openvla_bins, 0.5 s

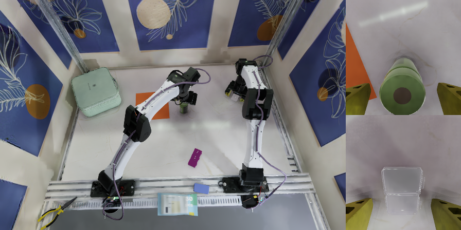R 365 -104 1113, 3 53 85, 85 43 -30, 66. L 61 -79 1007, 12 21 97, 97 20 -16, 76. Camera 925, -4 -51 -86

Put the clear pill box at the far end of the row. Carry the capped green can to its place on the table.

128 126 127 127 128 128 9 127 127 129 128 128 128 39
